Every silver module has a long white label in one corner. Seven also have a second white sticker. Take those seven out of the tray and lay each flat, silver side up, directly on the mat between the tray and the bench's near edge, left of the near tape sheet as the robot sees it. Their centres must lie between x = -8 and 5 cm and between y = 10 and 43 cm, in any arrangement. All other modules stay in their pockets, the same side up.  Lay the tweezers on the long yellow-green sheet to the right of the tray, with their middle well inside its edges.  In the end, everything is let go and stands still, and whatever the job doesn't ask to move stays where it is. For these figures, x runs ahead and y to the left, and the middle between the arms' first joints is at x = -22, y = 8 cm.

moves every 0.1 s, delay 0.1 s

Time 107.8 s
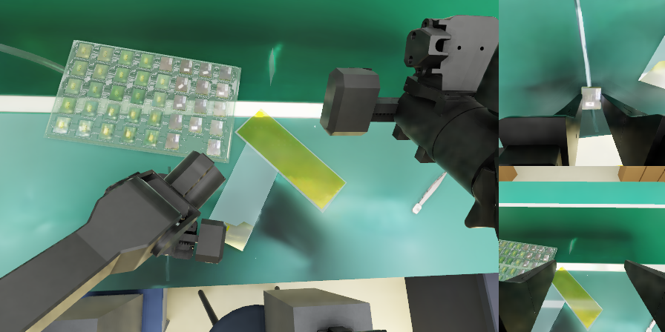C573 R555578305496564576600501504085 L486642260497600498599502487024

L500496500500500500507
L500492500
L503481517
L506472533
L510477553502500500500
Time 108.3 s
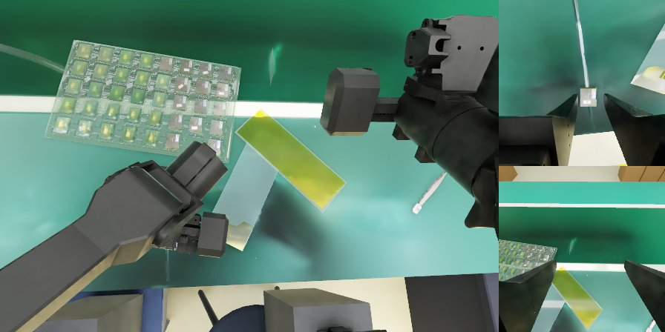C573 R555578305496564576600501504085 L487637264498600498599502488032

L511487563
L512496569502500500500
L512500569
L512503566502500500500
L511505564
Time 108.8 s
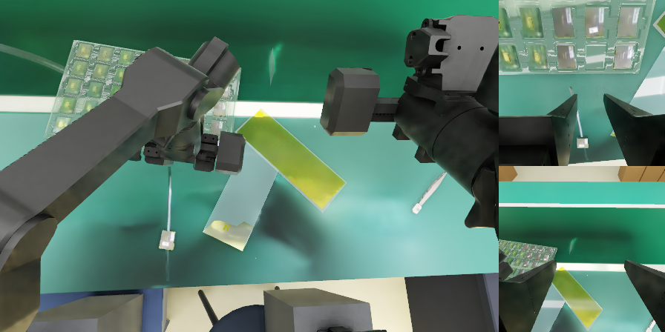C573 R555578305496564576600501504085 L493634295497600500599503488032

L508506550
L506506534
L503503516
L501501506
hold
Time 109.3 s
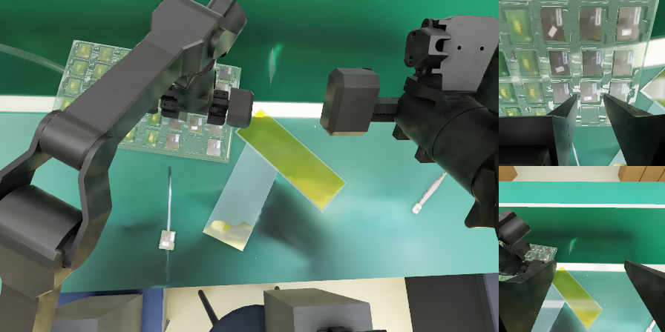C573 R555578305496564576600501504085 L496638313497600500599503488032

hold
L500506501
L500512500
L500512499
L500508500
L500503501501500499485
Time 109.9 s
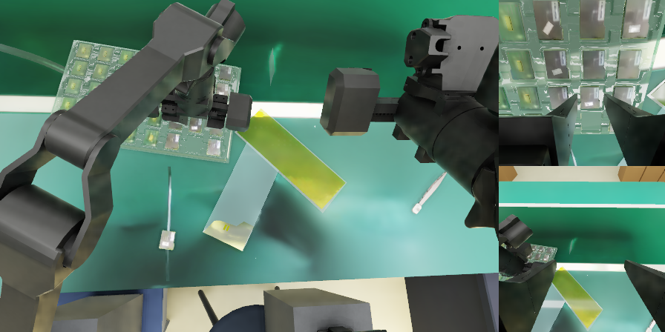C573 R555578305496564576600501504085 L496642313497600500599503488032

L500501500500500499485
L500501500500500500494
hold
hold
hold
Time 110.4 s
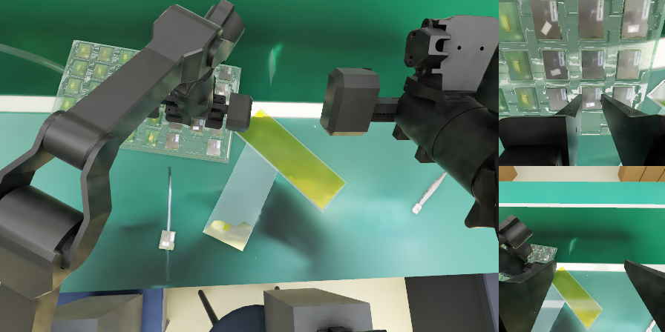C573 R555578305496564576600501504085 L497642313498600501599502488021

L500491500500500500507
L500480500
L500484500
L501493500
hold
hold
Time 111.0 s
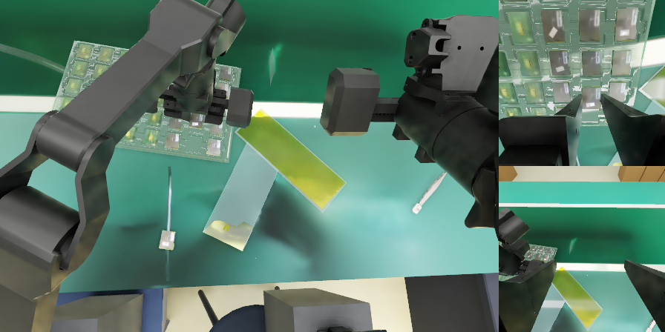C573 R555578305496564576600501504085 L497637313498600501599502488021

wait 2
L492498486
L483498472
L473500457
L469499449
L467499444
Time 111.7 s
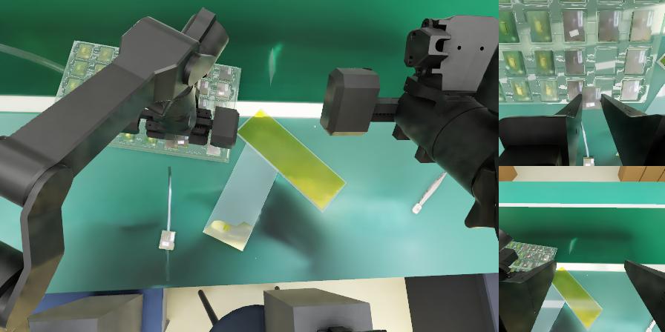C573 R555578305496564576600501504085 L487636298498600501599502488021

L466500445
L467501444
L467501445
L468506447
L469510449
